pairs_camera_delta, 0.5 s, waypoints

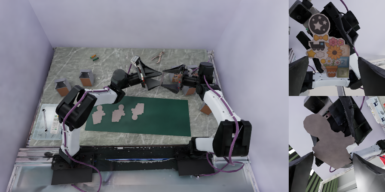R 97 -85 829, -91 -23 33, -7 90 42, 68. L 69 -87 831, 95 -31 2, -12 -41 -90, 87. Camera 952, 6 -48 -87

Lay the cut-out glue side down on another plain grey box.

R: position x=-1 y=+2 z=-2 rotation rx=+0.1 ry=-0.8 rz=-0.8 grip=-11 | L: position x=+2 y=-1 z=+5 rotation rx=-0.1 ry=-0.7 rz=-0.2 grip=+1
